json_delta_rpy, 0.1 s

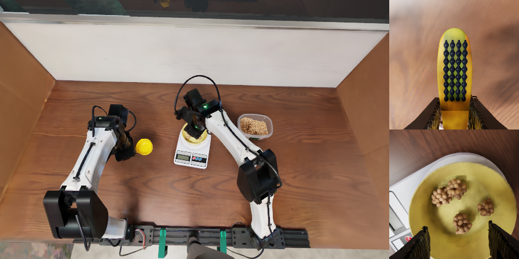R 410 3 128, 20 17 -96, 82 -57 7, 47. L 291 261 140, 2 2 -100, 93 38 3, 20. Camera 26 12 890, 45 -1 -89, 2 -100 2

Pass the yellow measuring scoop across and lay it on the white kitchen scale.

{"right": {"position": {"x": -20.0, "y": -14.3, "z": 10.8}, "rotation": {"roll": 6.4, "pitch": -3.8, "yaw": -0.3}, "grip": 0.83}, "left": {"position": {"x": 5.2, "y": -20.0, "z": 3.6}, "rotation": {"roll": -0.1, "pitch": 0.0, "yaw": -7.5}, "grip": 0.00}}
